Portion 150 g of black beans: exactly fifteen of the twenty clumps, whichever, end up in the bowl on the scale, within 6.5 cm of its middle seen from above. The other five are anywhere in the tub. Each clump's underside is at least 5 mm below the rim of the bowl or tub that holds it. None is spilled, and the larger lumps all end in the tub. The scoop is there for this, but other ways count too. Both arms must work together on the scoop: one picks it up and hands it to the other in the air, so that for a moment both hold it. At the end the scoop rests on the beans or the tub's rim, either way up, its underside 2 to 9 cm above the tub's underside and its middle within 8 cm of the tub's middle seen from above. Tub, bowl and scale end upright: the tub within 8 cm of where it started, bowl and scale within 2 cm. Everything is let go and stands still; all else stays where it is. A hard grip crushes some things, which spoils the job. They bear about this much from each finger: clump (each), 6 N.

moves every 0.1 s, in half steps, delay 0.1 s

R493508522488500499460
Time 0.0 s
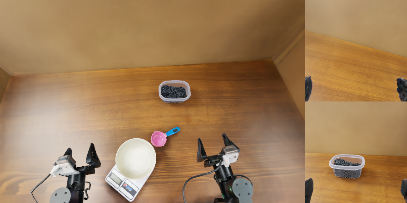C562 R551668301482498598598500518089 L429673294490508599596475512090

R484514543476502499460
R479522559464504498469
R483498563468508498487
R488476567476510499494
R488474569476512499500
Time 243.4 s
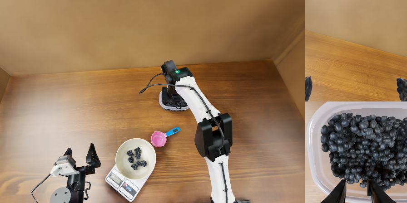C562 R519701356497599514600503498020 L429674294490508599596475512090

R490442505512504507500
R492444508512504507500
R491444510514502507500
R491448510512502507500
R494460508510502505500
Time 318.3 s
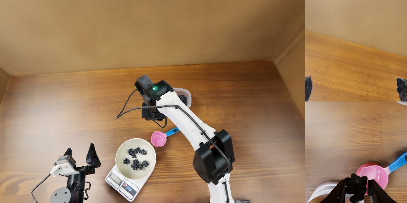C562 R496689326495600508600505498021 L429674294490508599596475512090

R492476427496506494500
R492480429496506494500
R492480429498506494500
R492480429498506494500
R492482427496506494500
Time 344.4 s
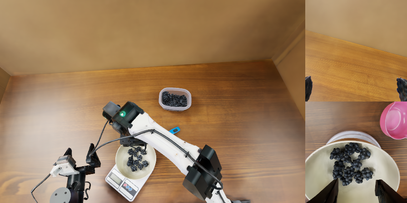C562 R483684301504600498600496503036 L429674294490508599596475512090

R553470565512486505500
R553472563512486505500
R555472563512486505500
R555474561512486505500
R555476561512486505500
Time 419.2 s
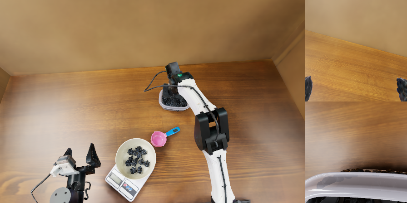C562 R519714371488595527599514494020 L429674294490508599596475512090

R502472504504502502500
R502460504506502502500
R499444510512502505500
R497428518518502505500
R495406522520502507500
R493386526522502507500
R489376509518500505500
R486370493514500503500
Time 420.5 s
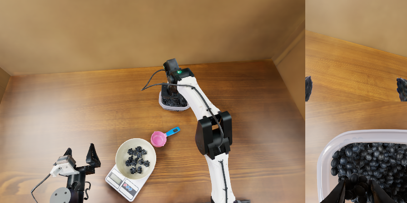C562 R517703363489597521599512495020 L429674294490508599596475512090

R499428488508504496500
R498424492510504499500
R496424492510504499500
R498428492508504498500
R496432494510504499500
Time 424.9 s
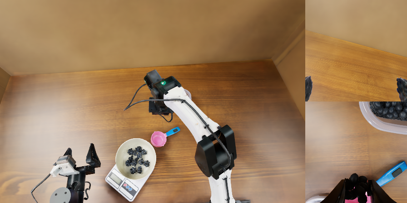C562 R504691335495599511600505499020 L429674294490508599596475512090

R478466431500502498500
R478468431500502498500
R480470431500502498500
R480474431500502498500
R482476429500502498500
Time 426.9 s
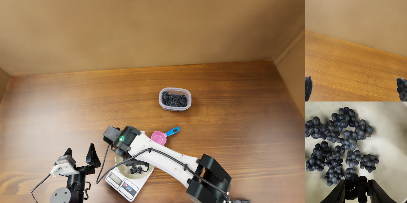C562 R484697284509600497600492505020 L429674294490508599596475512090

R493506490503502510500
R495502490502502508500
R495498490502502508500
R495502490502502508500
R495504488502502508500
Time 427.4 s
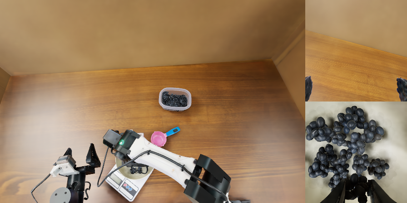C562 R482701284505600499600495504020 L429674294490508599596475512090

R495502490502502508500
R499496490500502506500
R501492490
R502492492
R502492492
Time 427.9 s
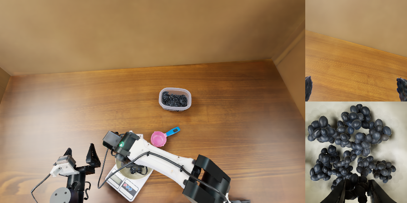C562 R481702284504600499600496504020 L429674294490508599596475512090

R502492492
R502492492
R500490494
R498488496
R498492498
hold
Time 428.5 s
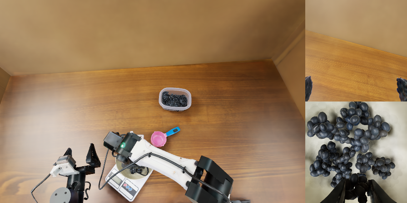C562 R481701283502600499600498503020 L429674294490508599596475512090

hold
hold
hold
hold
R494496504502500502517
R488492507504500506517
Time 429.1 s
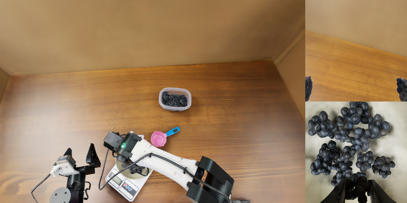C562 R481701283502600499600498503024 L429674294490508599596475512090

R485472511506500506509
R487450513506500506500
R487432515506500506500
R485418519506500508500
R491418522506500508500
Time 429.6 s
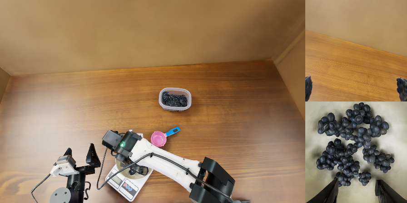C562 R480696283501600500600499503036 L429674294490508599596475512090

R497420522506500506500
R512428531504494502500
R524434541504488500500
R537452556504478498500
R545466564504470498500
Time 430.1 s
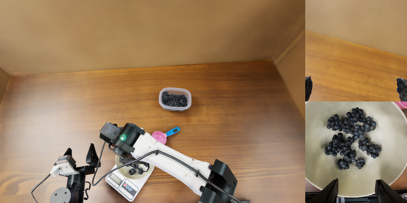C562 R483684285502600499600499505036 L429674294490508599596475512090

R546478569506462496500
R544480570506458498500
R544482572508454498500
R546484575510454499500
R546484575510454497500
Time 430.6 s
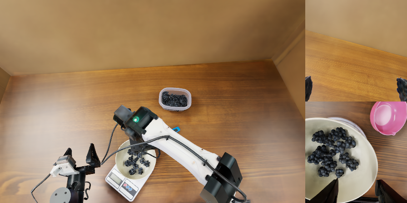C562 R491683296503600499597498524036 L429674294490508599596475512090

R546484575510454497500
R544486576510454497500
R546490577508454496500
R546494575508454494500
R546500575506454492500
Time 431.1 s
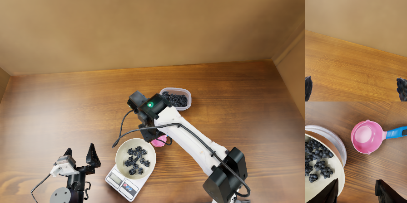C562 R500681307502600502589497546036 L429674294490508599596475512090

R546508575504454492500
R546514577504454492500
R548520577504454492500
R546518577504454492500
R546518577504454492500
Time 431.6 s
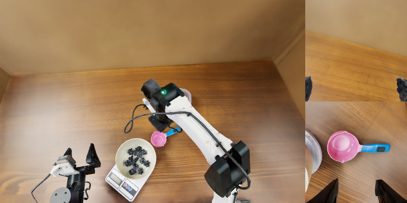C562 R509682318502600505575495565036 L429674294490508599596475512090

R544520576504454492500
R546524577504454492500
R546524575504454492500
R548524575504454492500
R548524577504454492500
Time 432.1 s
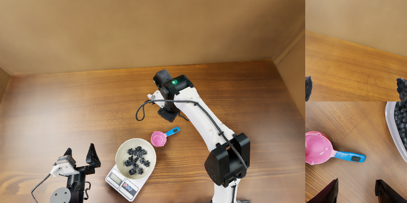C562 R517684330502600508557492582036 L429674294490508599596475512090

R548524577504456492500
R548526577504456492500
R548526575504456492500
R548526575502456492500
R548528571502456492500
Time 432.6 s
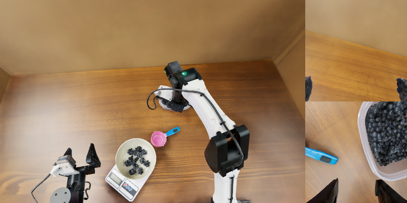C562 R524687343501599512536488592036 L429674294490508599596475512090

R549530567500456494500
R547538557498456494500
R542540548496460496500
R532540538494468496500
R518538533498478498500
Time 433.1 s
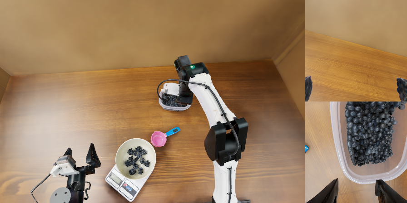C562 R532691353502599513514487598036 L429674294490508599596475512090

R512536529500486500500
R511536525500490502500
R513540519496494500500
R513546515494496500500
R513550513494498500500
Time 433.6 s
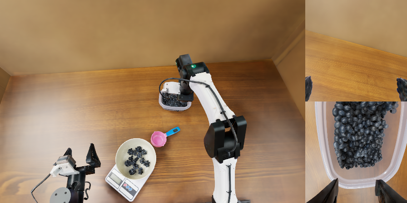C562 R533694357501599517507483598036 L429674294490508599596475512090

R513548513494498500500
R516546507492498500500
R516544503490498499500
R516542501490498499500
R514540501490498499500
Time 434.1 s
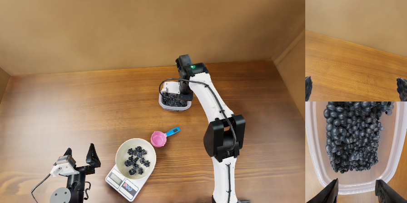C562 R533695359500598519507481598036 L429674294490508599596475512090

R514540499490498499500
R514540499490498499500
R512532499492500500500
R506518500
R500506500
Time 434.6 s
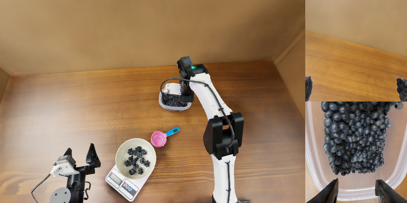C562 R535700359501599515507485599036 L429674294490508599596475512090

hold
hold
hold
R500512496496500500490
R502528492494500498490
R502538496494500498495
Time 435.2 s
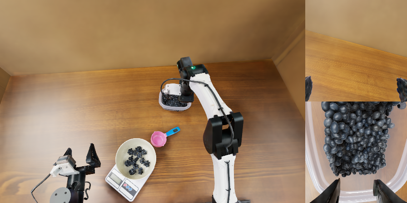C562 R535701359500599514507486599030 L429674294490508599596475512090

R502544498
R502540502
R504536502
R504532504500500500500
R504530504
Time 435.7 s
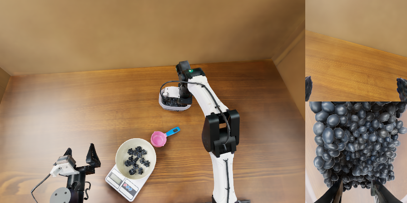C562 R534708360501599513506487599027 L429674294490508599596475512090

R504522500
R504520500
R504520500
R506520500
R506520500500500498500
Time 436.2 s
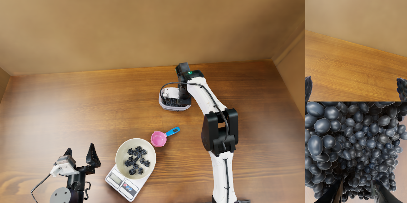C562 R534712361500599513506487599027 L429674294490508599596475512090

R508522500
R508518500
R508516500500502496500
R508514500
R508510496
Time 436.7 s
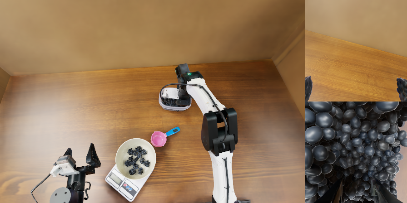C562 R533714362498599515506485599027 L429674294490508599596475512090

R508508494
R510508495
R508508494
R508506494
R508506494
R508504496
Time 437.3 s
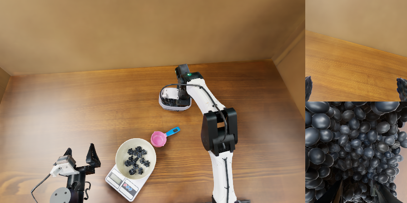C562 R533714362498599515506485599027 L429674294490508599596475512090

R508504496
R508504496
R508504498498500496491
R508504498498500496491
R508502500500502496495
R508502502
R508502500
R508502500
R506502500
R506502502
R506502502
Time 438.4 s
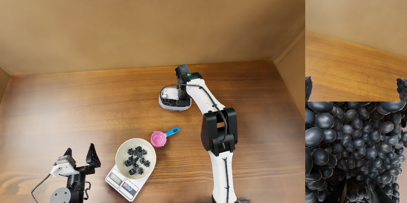C562 R533715362499599515506485599019 L429674294490508599596475512090

R506502502
R506500502
R506502502
R506502502
R506502502
R504494504502500500500
R504486506
R504474506506500500500
R503460512510500503500
R501446520514500503500
R499430526520500503500
R498410532522500505500
R496390532522500505500
R489382527520508507500
R479380521519516511500
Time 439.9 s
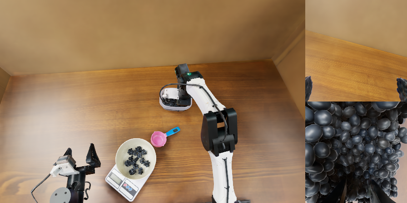C562 R535712362502599515507485599019 L429674294490508599596475512090

R465396512517528519500
R454406508515538525500
R445406511516544529500
R441406515518548531500
R435412513518550531500
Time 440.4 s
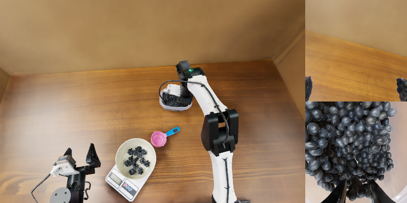C562 R537708360507599512528486595019 L429674294490508599596475512090

R429416510518550533500
R425416510518548533500
R425416508518548533500
R425414508518550533500
R423412508518550535500
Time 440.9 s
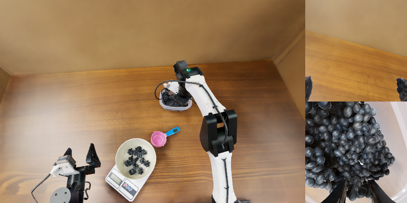C562 R535707359507599512558486580019 L429674294490508599596475512090

R424410506518550535500
R424408506518550535500
R424406506518550535500
R421404508518548537500
R421402508520548537500
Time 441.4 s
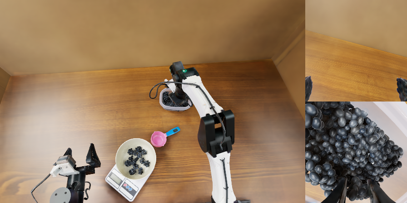C562 R531707358507599511584488553019 L429674294490508599596475512090

R422404506520548537500
R422404504518550537500
R422408502516550537500
R428414504516534535500
R428412506516532535500
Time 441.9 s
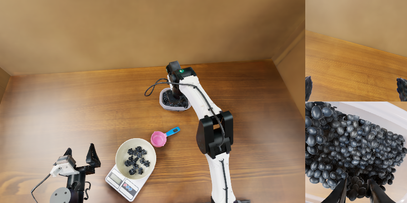C562 R527705357506599512597491523019 L429674294490508599596475512090

R428410504516532535500
R428410504518528533500
R426410504518530533500
R426408502516532535500
R430412500516528533500
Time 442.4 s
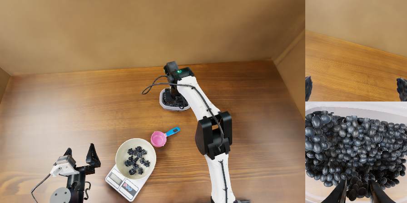C562 R525704356505599512600494503019 L429674294490508599596475512090

R436414505516516531500
R440414503516506529500
R442416503515500527500
R442418503515496527500
R442420503515494527500
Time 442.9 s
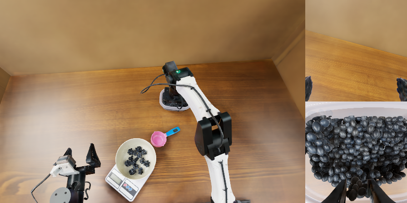C562 R523703356504599513599497490019 L429674294490508599596475512090

R448424505515494523500
R462440504511494519500
R478470503505496512500
R492498498498498506500
R498512498
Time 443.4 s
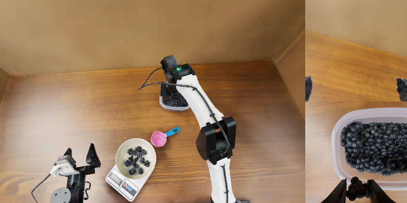C562 R516692357494598521599508493019 L429674294490508599596475512090

R502512500
R504512500
R504512500
R504514500
R504514500
R504514500
R504514500
R502512500
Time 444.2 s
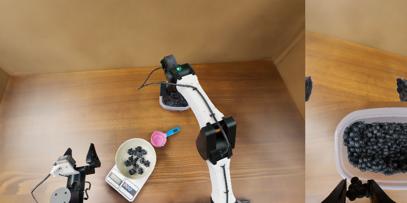C562 R516692357493598520599509493019 L429674294490508599596475512090

R502510500
hold
hold
hold
R491496478
R480492455496498498500
